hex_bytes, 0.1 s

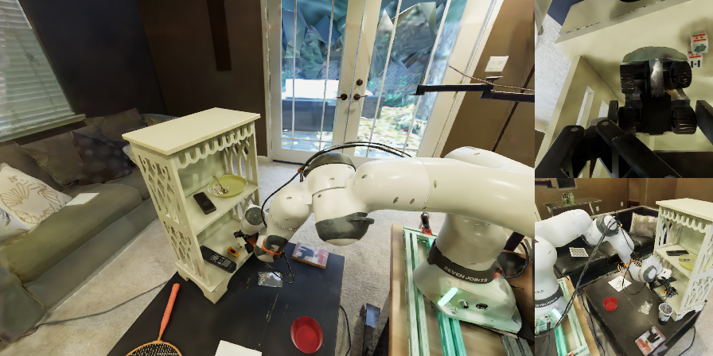R -139 787 786, -21 80 57, -86 13 -49, 68. Camera 967, -2 52 86, 100 4 0

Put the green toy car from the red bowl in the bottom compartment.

7EF7FD8388078067F8AA4
